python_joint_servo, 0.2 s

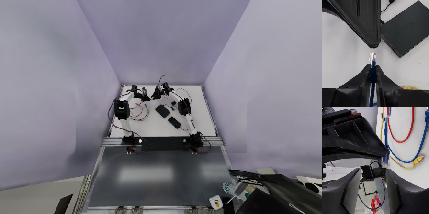R joints 27 147 130 -23 -64 51, 436 104 151, -11 95 -28, 7 -27 -96, 36. L joints -3 118 91 -43 68 68, 426 142 133, 8 -93 -35, -100 -9 1, 8. Camera -171 11 954, 52 0 -86, -1 -100 -1
right.servo_j([0.467, 2.569, 2.273, -0.409, -1.113, 0.883])
right.gripper.move(0.036)
left.servo_j([-0.045, 2.056, 1.585, -0.757, 1.190, 1.185])
left.gripper.move(0.008)

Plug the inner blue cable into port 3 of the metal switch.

right.servo_j([0.482, 2.610, 2.303, -0.443, -1.071, 0.890])
left.gripper.move(0.000)
